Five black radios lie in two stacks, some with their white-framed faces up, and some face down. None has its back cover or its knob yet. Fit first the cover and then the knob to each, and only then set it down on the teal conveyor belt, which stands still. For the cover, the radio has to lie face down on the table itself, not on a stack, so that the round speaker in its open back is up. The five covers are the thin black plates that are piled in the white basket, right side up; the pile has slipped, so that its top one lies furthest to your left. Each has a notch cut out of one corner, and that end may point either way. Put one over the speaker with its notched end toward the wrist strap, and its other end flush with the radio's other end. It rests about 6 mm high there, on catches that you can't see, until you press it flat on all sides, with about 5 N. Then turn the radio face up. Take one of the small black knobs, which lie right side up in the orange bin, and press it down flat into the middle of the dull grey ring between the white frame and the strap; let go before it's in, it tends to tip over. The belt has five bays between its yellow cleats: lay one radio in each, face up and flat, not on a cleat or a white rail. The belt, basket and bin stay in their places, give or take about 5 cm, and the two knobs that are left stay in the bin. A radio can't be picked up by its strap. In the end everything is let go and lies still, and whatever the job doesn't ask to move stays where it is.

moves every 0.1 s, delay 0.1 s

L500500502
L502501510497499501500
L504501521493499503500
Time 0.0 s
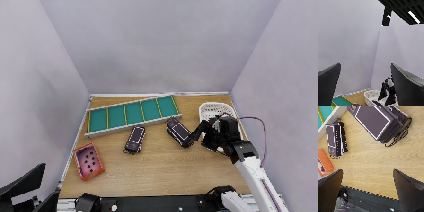C551 R545668336465568564581556484087 L438586270541430559572485432086

L507503536487498505500
L510505552482497507500
L512509563478496509500
L513515569475495511500
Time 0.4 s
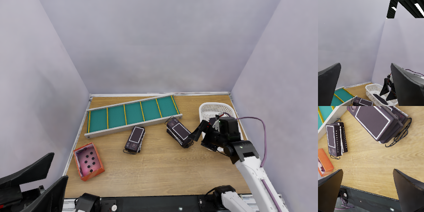C551 R545668336465568564581556484087 L440587280543440567573480435086

L514521572473495513500
L514527575472495514500
L515535576470496516500
L515544576469496518500
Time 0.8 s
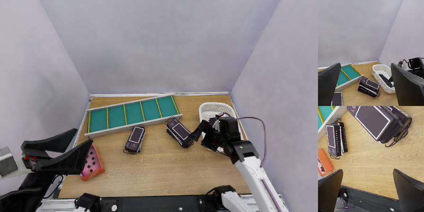C551 R545668336465568564581556484087 L445596304546469583578470446086

L515550574468497520500
L513557569468498521500
L511562563468499521500
L510566556468500522500
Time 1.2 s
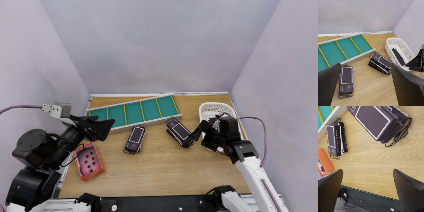C551 R545668336465568564581556484087 L451615329547513587585466460086

L509567547469501522500
L508566539470503522500
L505567531471505521500
L502563523473506520500
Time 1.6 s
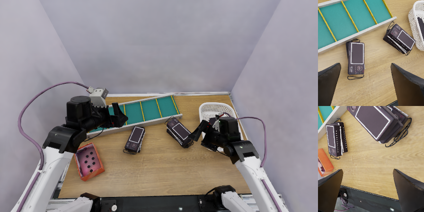C551 R545668336465568564581556484087 L454642346541557571591471471086

L502560517475507518500
L501557512476507517500
L501550507478508515500
L500543505481508513500
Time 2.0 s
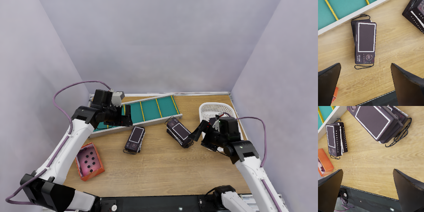C551 R545668336465568564581556484087 L455665352532583545594478475086

L499535502484507511500
L498526500487507509500
L499517500491506507500
L500507500495505505500
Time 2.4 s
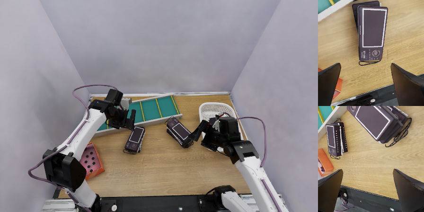C551 R545668336465568564581556484087 L454679352524594524595482474086

L500498501499504503500
L501493502502503502500
L501491504503502501500
L502491504504502501500
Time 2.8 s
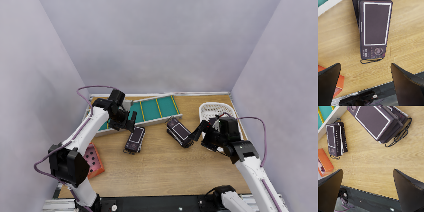C551 R545668336465568564581556484087 L454682351522596519595483473086

L502491504504502501500
L502491504504502501500
L502492504503502500500
L501494503
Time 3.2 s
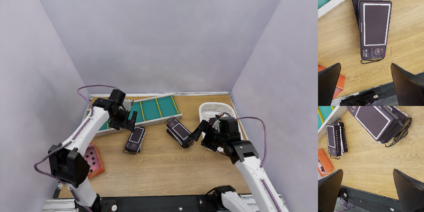C551 R545668336465568564581556484087 L454681351522596520595485472086

L500497501
hold
hold
hold
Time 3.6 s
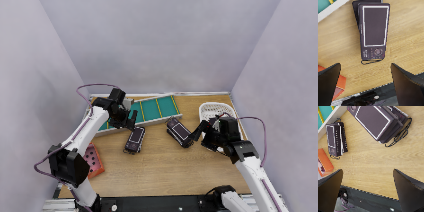C551 R545668336465568564581556484087 L454680352522595521594485470086

R491497503503498510500 L515510494502500509500
R481494505506496520500 L531521488503500517500
R467487507509492535500 L541536484506499522500
R455475510514489546500 L540551484508496523500
R448463508516482552500 L513553496507492517500
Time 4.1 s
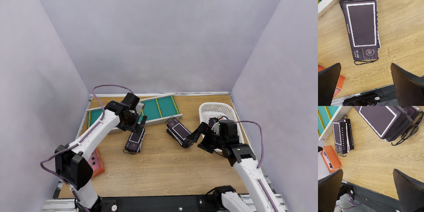C551 R541671336453562563571569485087 L465684346510597523593499462086

R445454504517475554500 L493546509507490511500
R450448498516471549500 L485527517507490504500
R456448492515468542500 L489513516506491501500
R466452487514470532500 L495507512505493500500
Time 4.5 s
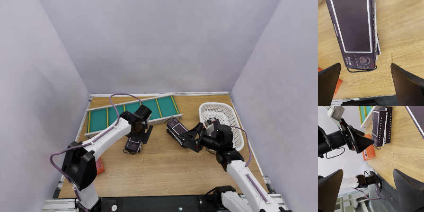C551 R529669338423529557533594496087 L466696344498597526593512464086

R473457483513473525500 L497506507503495500500
R483465484512481516500 L497507505502495500500
R491473486510488510500 L497507504502495500500
R496481489508493505500 L497507503501496500500
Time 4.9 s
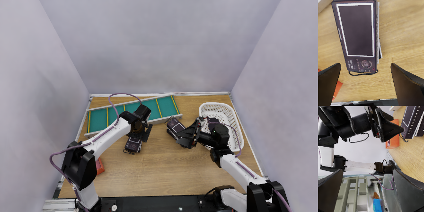C551 R521661337409506541510599507087 L466696346497596529593512466086

R497488492505495503500 L497506501
R498493494503496502500 L498503501
R498495495502497501500 L499502501
R498497496
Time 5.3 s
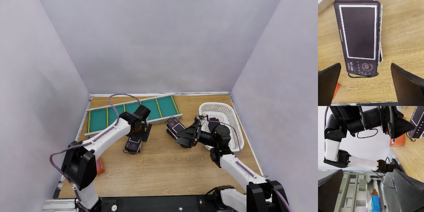C551 R521657335407502538506599512087 L466697347497595530594513470086

R498499497
hold
hold
hold
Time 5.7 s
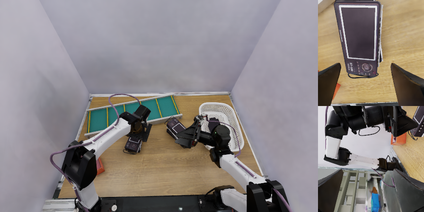C551 R520657334407501536506599513087 L466697347496596529594513470086

hold
L494511501500499500500
L488522503
L485527505500498500500
L487524507
L497516509501500493500
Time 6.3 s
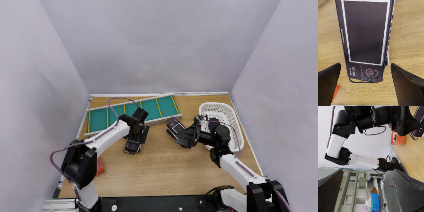C551 R520657334407501536506599513087 L461704346494596527595514473086

L503514507500502488500
L506511505499503486500
L506508503498503487500
L507502503500504491500
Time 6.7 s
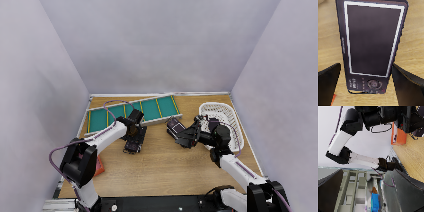C551 R520657334407501536506599513087 L460710348501597525597506476086

L507498502500504494500
L507497502501504496500
L506496501501504496500
L505496501501504497475
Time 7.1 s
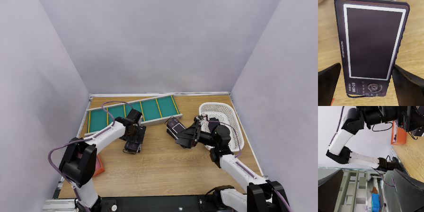C551 R520657334407501536506599512087 L460711348504597525597502476086

L505497500501504497475
L504497500501503498482
L502497500501503499485
L502497500501502499485
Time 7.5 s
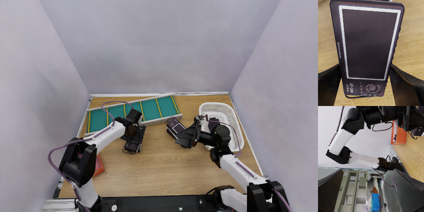C551 R520657334407501536506599512087 L461711348506597525597500474077

L502497500501501499484
L502497500
L502497500
L502497500
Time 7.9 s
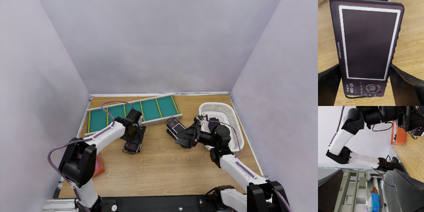C551 R520657334407501536506599512087 L461711348507597525596500473077

L502497500
L502497500
L501497500
L501497500
L501497500
L501497501
L500497501
L500498501
L500498501
L500498501
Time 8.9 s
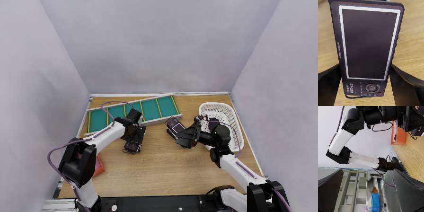C551 R520657334407501536506599512087 L461711348508597525596500473077

L500498501
L500480501
L499462501
L504436501502497493490
L511415502504495485490
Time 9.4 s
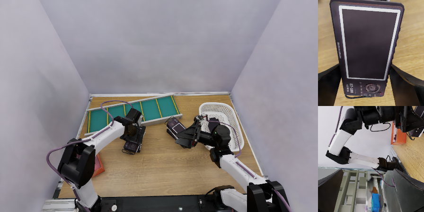C551 R520657334407501536506599512087 L461707347507597524596499473077

L522422497505489469490
L528439491505485457490
L534461485501484448490
L541474485500486442490
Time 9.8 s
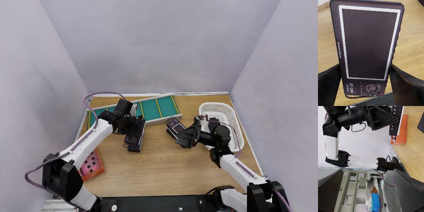C551 R520657334407501536506599512087 L466684346530589534595475481077

L549473488499491437490
L553463492501496433490
L553448489501504431490
L551437483502512431490
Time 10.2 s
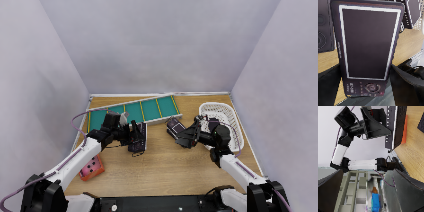C551 R520657334407501536506599512087 L475684337566566537572430498077

R487492502499501497500 L544432476502520437490
R473483504498501493500 L537431468503526442490
R459480507499502489500 L528437468504526452490
R455480513500505487500 L521447469505525461490
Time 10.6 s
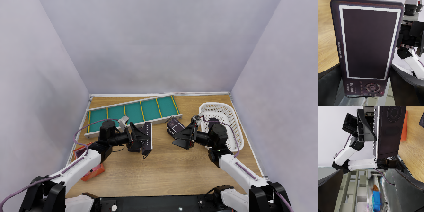C551 R515655332406504533508599511087 L486673331592526530528404499077

R464498516499507489500 L514462475505520473490
R474514518496508491500 L508473482505515482490
R488519520496508494500 L505479489506510489490
R495512517498506496500 L504487495506506494490
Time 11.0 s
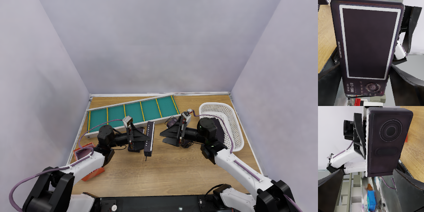C551 R502652333406512533517598512087 L489664325599502516502400496077

R499501512501504498500 L503495498504503497490
R500496509502503499500 L503500501502502498490
R499496508 L503500502
R499495507 L503501502
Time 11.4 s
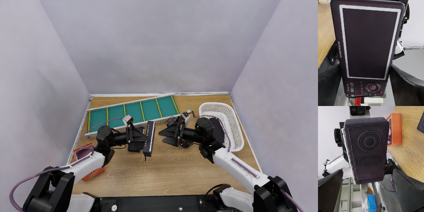C551 R502655335408516536520598509087 L490661324599498513499400494077

R499494506 L502500502
R499495504 L501497501
R499498502 L500497501
L500498501
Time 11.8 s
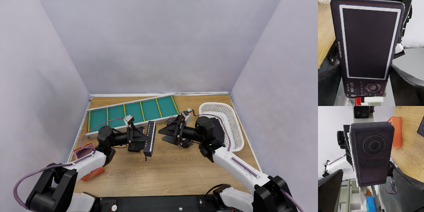C551 R502654336409515538520597511087 L490662324599497512498400493077

hold
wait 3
R498497501500497500500
R495495503501496500500
R491498504501496500500
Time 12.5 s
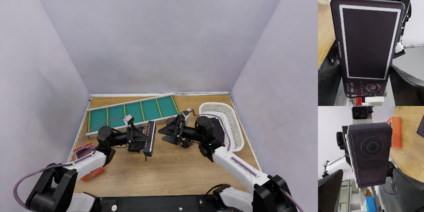C551 R502654337409515538521597510087 L490661324599497512498400492077

R488502502501496501500
R490504498500496501500
R494500498
R499495499502499502500
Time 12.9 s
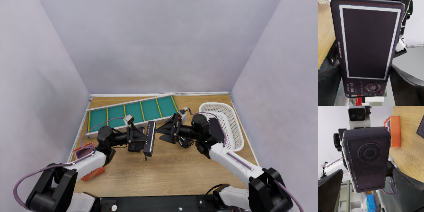C551 R498656338408517535522597509087 L490661324599497512498400492077

R500493499503499502500
R500493498503499502500
R500493498503499502500
R500494498502499502500
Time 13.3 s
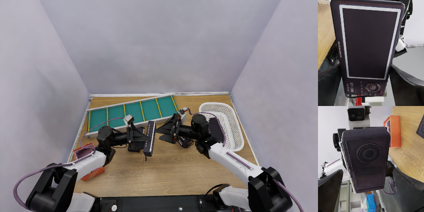C551 R498656339408517535522597510087 L490662324599497512498400492077

R500495498
R500496498
R500497498
R500498498
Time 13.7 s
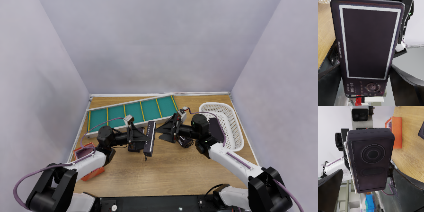C551 R498655339408515535521597512087 L490662324599497512498400493077

R501499498
hold
hold
hold
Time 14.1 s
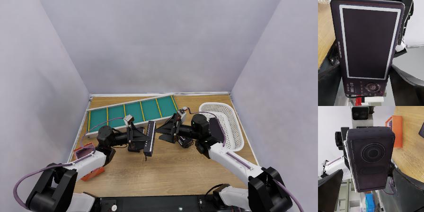C551 R498654338407515534520597512087 L490662324599497512498400493077

hold
R493503501
R485508503
R481511504
R481515508
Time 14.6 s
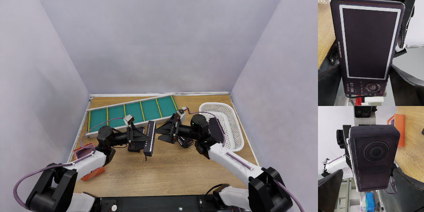C551 R496654337406514532519597513087 L490662324599497512498400493077

R483513512498502503500
R484508512500502509500
R485505511501502511500
R485504507501501512500
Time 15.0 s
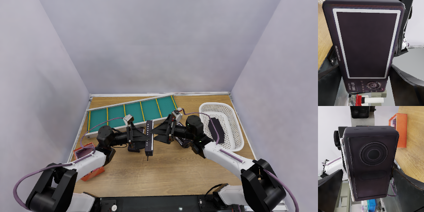C551 R492656338406511531515598512087 L490661325599497513498400493076

R489503503501501509500 L502500497
R491502501501501506500 L503499496
R492503499500501503500 L503499496
R493504498 L503499496
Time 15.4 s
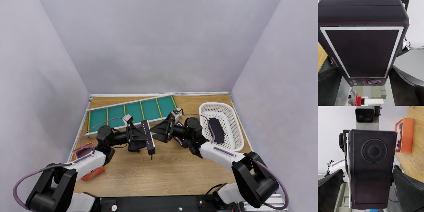C551 R491656340405503532508599514087 L489662326599497514498400493076

R493505498 L503500496
R493506497 L502500496
R493506497 L502500496
R493506497 L502500496
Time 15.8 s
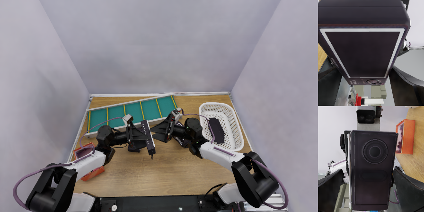C551 R491656340406502533507599514087 L489662326599497514498400493076

R493506497 L502500496
R493506497 L502500496
R493506497 L502500496
R493506497 L502500496
R493506497 L502500496
R501503500 L502500496
R508501502500500500500 L502500496
R517496505499500496500 L502500496
R525491507498499492500 L502500496
R526488507497499488500
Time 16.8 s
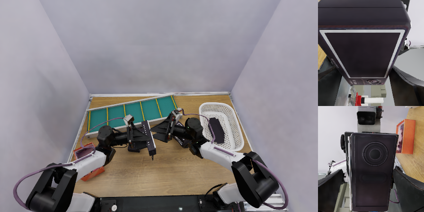C551 R492655340405503532507599513087 L491662324599497512498400493076

R526486508498499487500 L496500504
R511501501497498488500 L495500506
R498519496495498490500 L496500505
R491528495494499492500 L497500504
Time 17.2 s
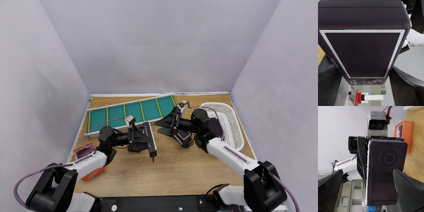C551 R497647343406508532513598515087 L491662323599497510498400493076

R489526497495500494500 L497500503
R493524501496501495500 L499500502
R498523505496503495500
R501521507497504495500
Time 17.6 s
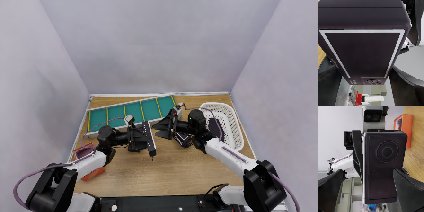C551 R494649340405510529515598514087 L491661324599497511498400492076

R502519506497503495500
R502519505497503496500
R502519505497502496500
R502519504497502496500
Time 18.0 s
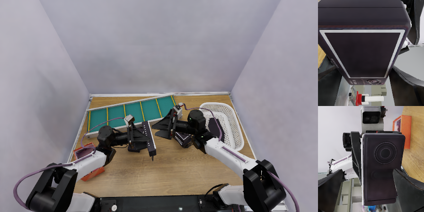C551 R494650340405511530515598513087 L491661324599497511498400492076

R502514504498502496500
R502508502499501498500
R502503501
hold
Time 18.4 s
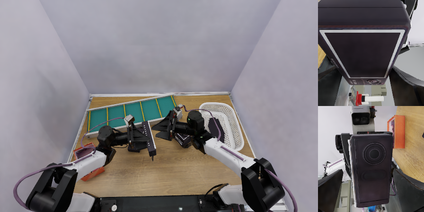C551 R494654341406515531519598511087 L491661324599497511498400492076

hold
hold
hold
R493504497500501501500
R486509494
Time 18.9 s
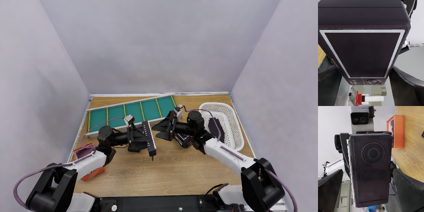C551 R494655341406515531519598511087 L491661324599497511498400492076

R482510493500502502500
R480506493501502502500
R487498498502503503500
R493498501501503502500
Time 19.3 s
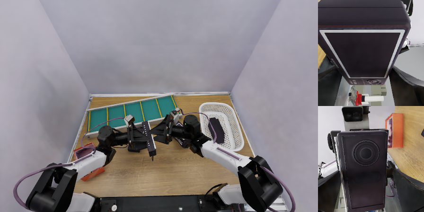C551 R489659338406515531520597511087 L491661324599497511498400492076

R493497501498502507500
R491497500496501511500
R489497498496500513500
R490496498496500513500
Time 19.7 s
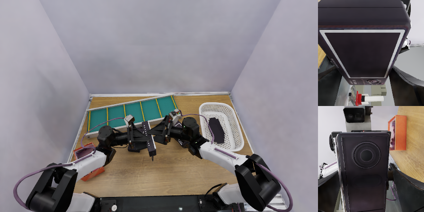C551 R488659338406510532515598511087 L491661324599497511498400493076

R492496498497500510500
R495496499497500506500
R497495499498500504500
R498496499498500503500
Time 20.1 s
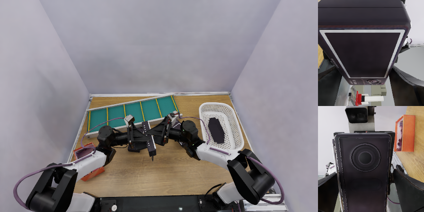C551 R486659338405504532507599509087 L491661324599497511498400493076

R498496499
R498496499
R498496499
R499496499
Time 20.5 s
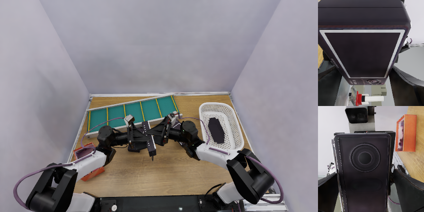C551 R486659338405503532506600508087 L491661324599497511498400492076

R499497500
hold
hold
hold
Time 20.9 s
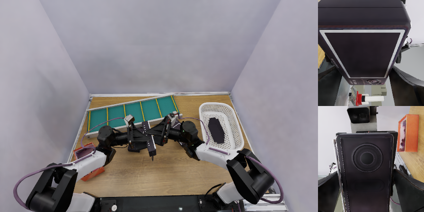C551 R486658338405502532505600507087 L491661324599497511498400492076

hold
R500500500500500499476
R500500500500500499476
R500500500500500499483
R500501500500500499487
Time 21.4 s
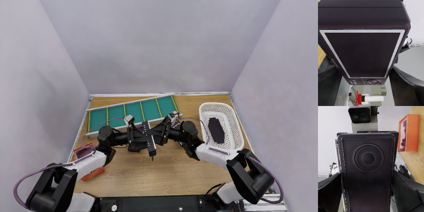C551 R486658338405502532504600507076 L491661324599497511498400492076

R500501500500500499487
R500501500500500499487
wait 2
L500500500500500500514
L500500500500500500512
L500500500500500500511
